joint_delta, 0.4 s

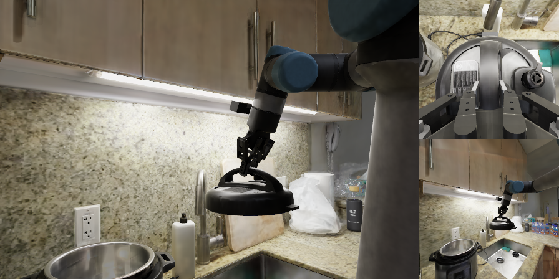R joints -223 -102 99 -101 -75 -44, 468 -173 377, 35 2 -94, 4 -100 0, 26. Camera 25 386 436, 72 -69 2, -69 -73 0

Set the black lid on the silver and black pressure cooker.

R709439594417450678474
